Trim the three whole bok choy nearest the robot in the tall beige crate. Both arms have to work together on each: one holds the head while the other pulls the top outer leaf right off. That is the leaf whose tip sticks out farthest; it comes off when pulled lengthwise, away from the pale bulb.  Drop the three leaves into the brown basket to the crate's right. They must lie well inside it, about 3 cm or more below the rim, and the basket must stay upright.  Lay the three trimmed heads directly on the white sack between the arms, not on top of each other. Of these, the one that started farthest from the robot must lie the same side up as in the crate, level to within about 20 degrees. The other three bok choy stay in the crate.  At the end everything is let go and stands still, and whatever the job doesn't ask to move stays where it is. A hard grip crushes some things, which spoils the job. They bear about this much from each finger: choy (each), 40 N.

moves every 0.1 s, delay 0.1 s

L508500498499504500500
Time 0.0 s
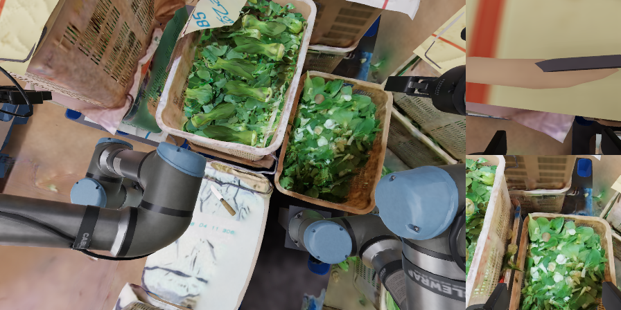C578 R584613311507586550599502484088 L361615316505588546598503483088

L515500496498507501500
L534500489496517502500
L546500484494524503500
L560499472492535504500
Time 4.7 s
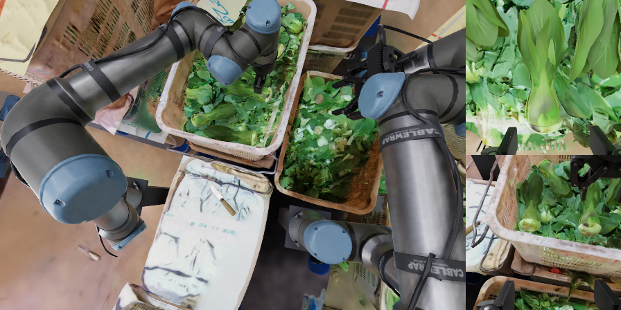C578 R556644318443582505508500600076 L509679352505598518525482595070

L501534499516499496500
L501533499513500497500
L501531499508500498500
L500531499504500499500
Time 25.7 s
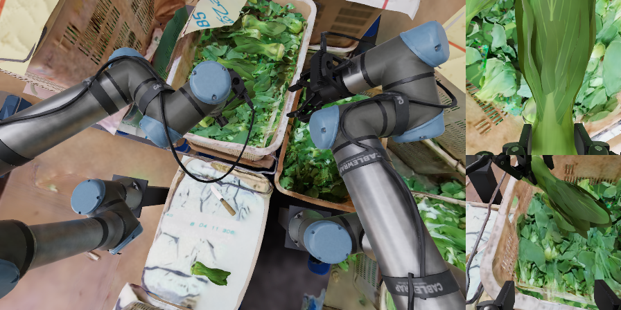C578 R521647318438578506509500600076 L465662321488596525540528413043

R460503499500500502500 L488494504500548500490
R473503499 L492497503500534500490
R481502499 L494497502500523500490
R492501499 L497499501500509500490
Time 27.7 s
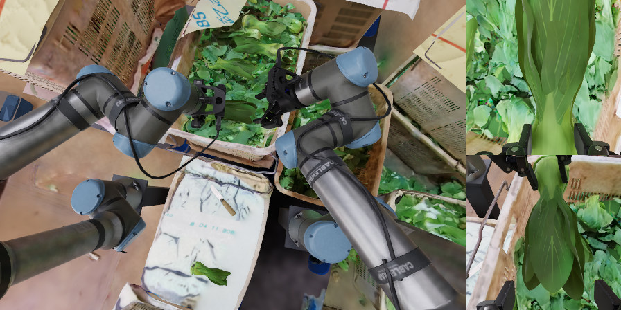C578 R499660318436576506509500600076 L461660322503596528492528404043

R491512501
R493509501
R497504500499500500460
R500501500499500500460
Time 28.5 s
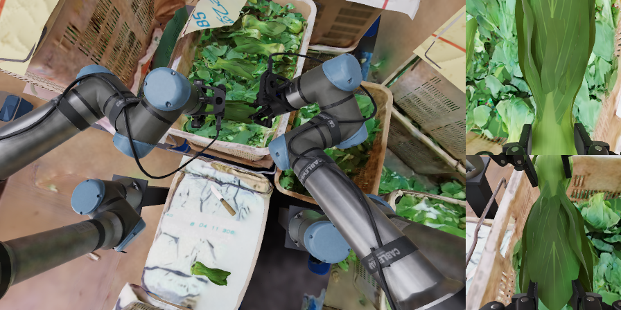C578 R497663318436576505509501600032 L461660322503596528492528404043

R500499501500500500468
R500500500500500500468
hold
R502500500
R504500500
R510500499
R515500498
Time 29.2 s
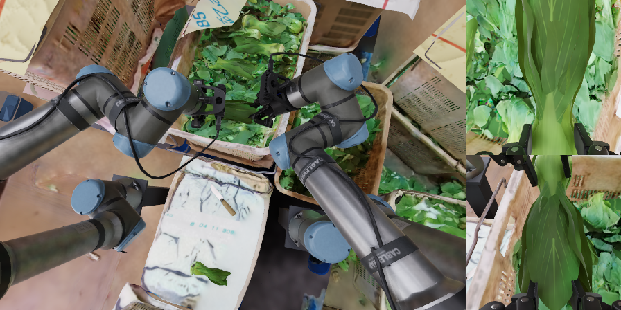C578 R499662318436576505509500600031 L461660322503596528492528404043

R525499497500500500469
R532499495500500500469
R545496494500500500469 L500500499
R552495493 L500500498
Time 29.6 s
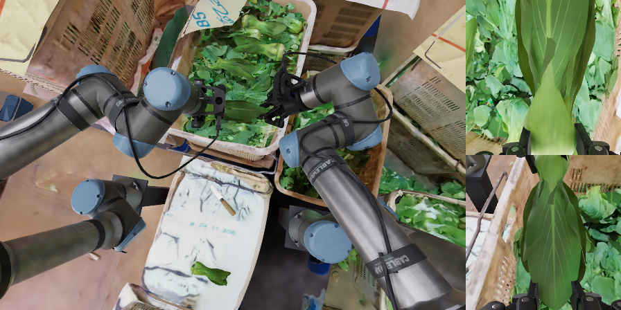C578 R509662317436576506509500600031 L461660322503596528492528404043

R559491493 L499501487
R561489494 L498502476
R564488494 L497502453500501499490
R566489494 L496503440500502499490
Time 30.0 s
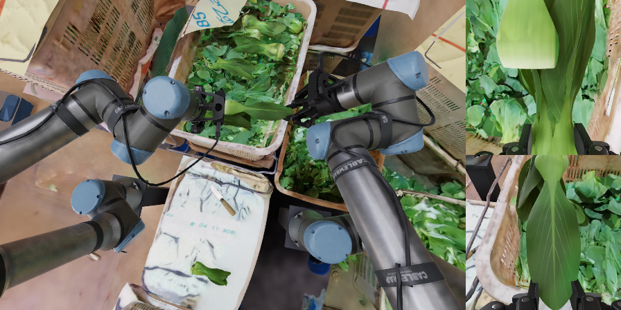C578 R532658315436576505509501600031 L461661314503596528492528404043

R565494497 L495503425500503499490
R565500500500501499490 L494504422500503499490
R563510505500501497490 L494507419500503499490
R563516507499501496490 L493511421500503499490
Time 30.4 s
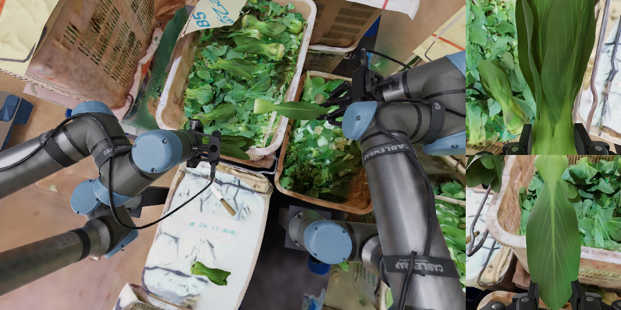C578 R556658315437577506510500600031 L459662286505596527488528405043

R561521510499501497490 L493520424499503499490
R561521510499501497490 L492527427499504499490
R561522510499501497490 L491536430500504499490
R562522510499501496490 L491541432500504499490
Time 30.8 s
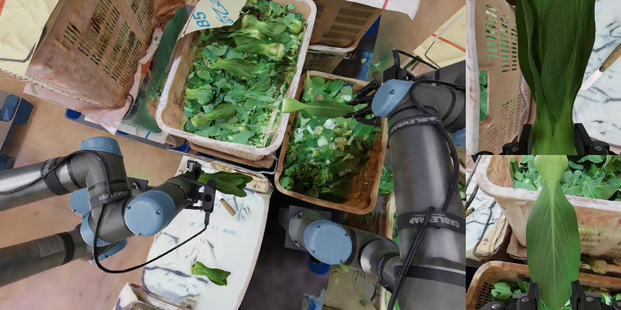C578 R581666319441580506511501599031 L456674255508596527484528405043

R561523510499502496490 L490544433500504499490
R559524509499502496490 L491545433500504499490
R550530507499502495490 L490545432500504499490
R542536505499502494490 L490545432500503499490
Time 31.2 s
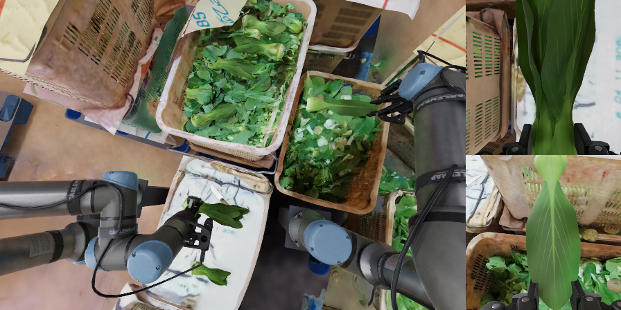C578 R600674323445583507513501599031 L454688233510596526480528406043

R528545501498503492490 L490545433499504499490
R520553497498503491490 L490546433500504499490
R513557495497503490490 L490550440500503499490
R512558496498503490490 L490553445500502499490
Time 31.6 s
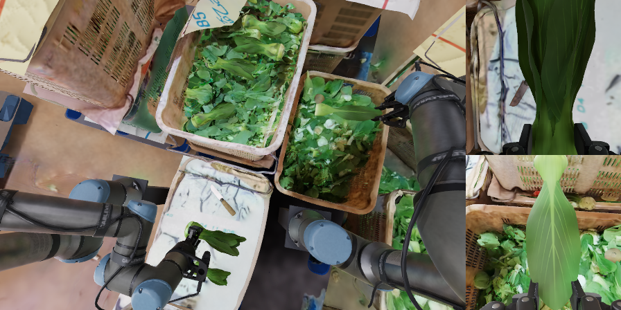C578 R609692323455589507517501598031 L450705209513596525476528407043

R511558496497504490490 L492560458
R511558495498504490490 L492566466
R510558495497504490490 L492570475
R510558495497504490490 L492568478
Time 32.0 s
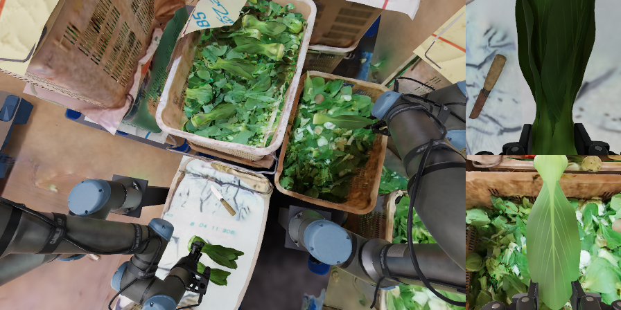C578 R613713322467594507522500597031 L448728195514596525475528407043

R510559495497504490490 L494560484
R511558495498503490490 L495551488
R510553495498503491490 L498536494
R508547496498503492490 L499527497
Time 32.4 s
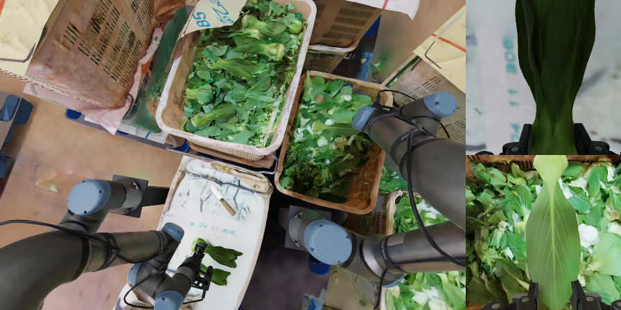C578 R618733320479598506527500596031 L446747190514596525475528407043

R505533497498502494490 L500515499
R503523497499501496490 L500510499
R501510498 L500504499
R500505498 L500503499
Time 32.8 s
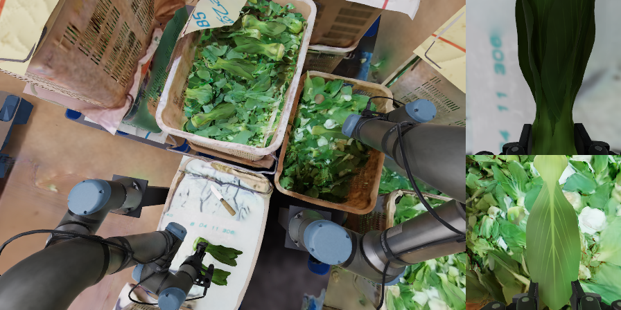C578 R619743320485599505529499596031 L446752190514596525475528407043

hold
hold
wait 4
R500499500500500500540 L500500500500501500527
R500499500500500500540 L500500500500501500527
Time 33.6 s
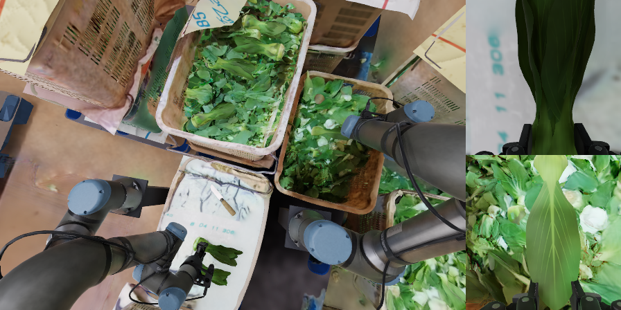C578 R619743320485599505529500596036 L446752190514596525475528407046

R500496500500500500540 L500498500500501500527
R500494500500500500534 L499497500500500501522
R499487501500500500522 L500485501500500501510
R498482502500500501509 L501473500
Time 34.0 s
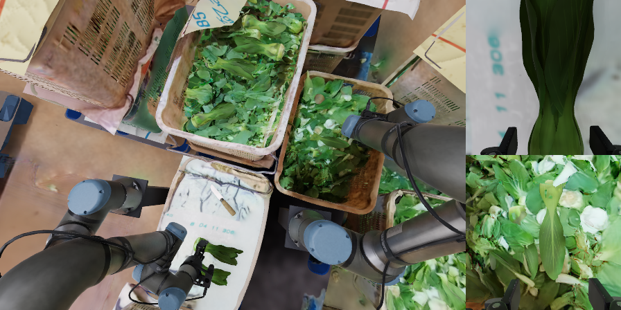C578 R619740319485599504529500596076 L446749190513596525474527407070

R494469503501499502500 L504455507499499499500
R491460505501498504500 L505446513499498500500
R488448505502497505500 L510438526498496500500
R487444507502497506500 L514437533498495501500
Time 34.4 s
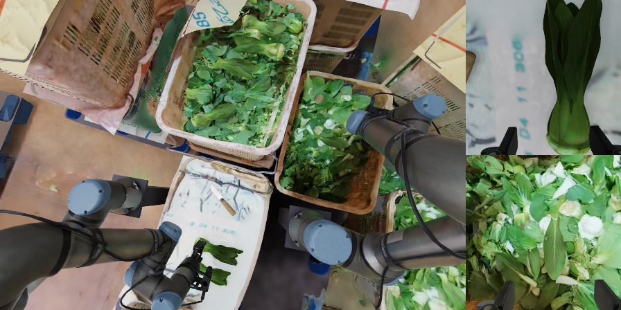C578 R616728320481598504527501596076 L447732194512596524477526406070

R486441506502497506500 L518437543497493501500
R486441507501497506500 L519438546497492501500
R486440506502497506500 L520438549496492501500
R486440506502497506500 L519439549496492501500
